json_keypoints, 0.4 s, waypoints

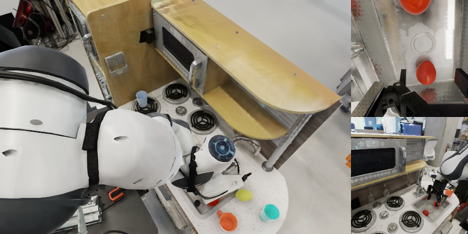R 573 -155 89, 3 19 -98, -100 10 -2, 69. Camera 329 -398 912, 30 51 -81, 86 -51 0
{"arm": {"points": [569.2, -178.6, 206.2, 617.8, -159.6, 89.3, 529.0, -151.0, 87.8]}}

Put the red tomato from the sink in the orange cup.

{"arm": {"points": [588.6, -243.9, 198.7, 632.5, -241.6, 78.5, 543.6, -246.8, 78.9]}}
